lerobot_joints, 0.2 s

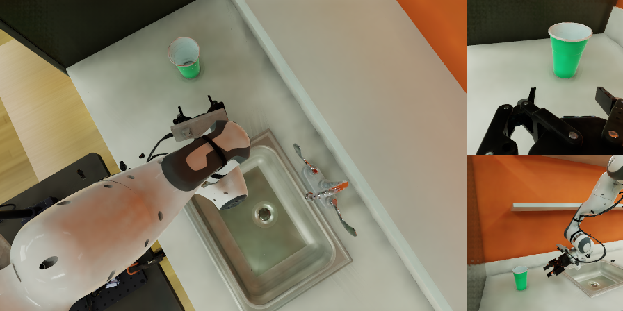R joints -13 32 17 -123 83 125 28, 548 228 199, 13 90 -42, 99 -15 -1, 87. Camera 510 -63 965, 7 12 -99, 86 -51 0
{"j1.pos": -12.9, "j2.pos": 31.8, "j3.pos": 16.9, "j4.pos": -123.4, "j5.pos": 82.7, "j6.pos": 125.2, "j7.pos": 27.7, "grip.pos": 99}

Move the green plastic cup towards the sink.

{"j1.pos": -11.2, "j2.pos": 36.0, "j3.pos": 18.3, "j4.pos": -119.7, "j5.pos": 87.0, "j6.pos": 127.6, "j7.pos": 25.8, "grip.pos": 100}
